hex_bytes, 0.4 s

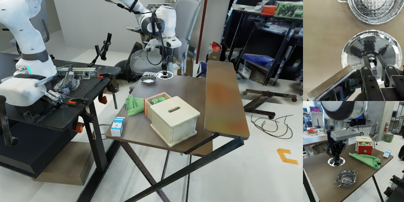R 78 487 983, 0 100 1, 18 -1 98, 17. Camera 574, 0 58 82, 100 0 0

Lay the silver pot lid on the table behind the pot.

63C7B9917800800800FFF
